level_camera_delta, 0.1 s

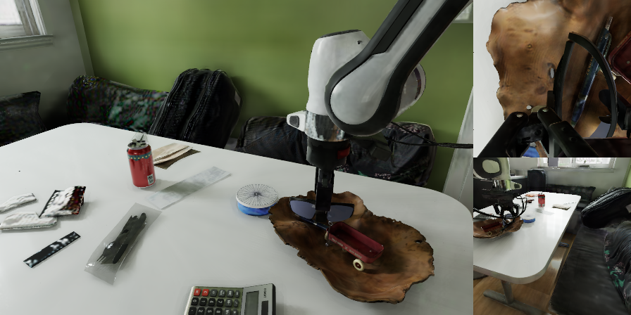R 167 380 543, 1 100 0, -25 0 -97, 59. Camera 439, -1 42 91, 100 3 0

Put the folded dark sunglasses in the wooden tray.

R494509506500499501460
